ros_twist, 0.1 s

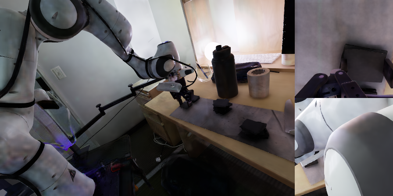R 553 297 15, 0 0 -100, -54 84 0, 51. Camera 387 -373 457, -1 91 -42, 91 -17 -38

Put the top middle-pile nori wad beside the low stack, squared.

twist: {linear: {x: 0.000, y: 0.000, z: 0.000}, angular: {x: 0.00, y: 0.00, z: 0.00}}
gripper: {position: 0.019}
